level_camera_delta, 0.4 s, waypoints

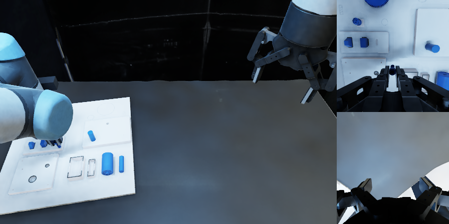R 210 283 325, -1 100 0, 77 1 -63, 85. L -322 504 370, 0 100 0, 99 0 16, 12. Camera 597, -1 73 68, 100 1 0

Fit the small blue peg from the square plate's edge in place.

R500500500 L464529460499500499489
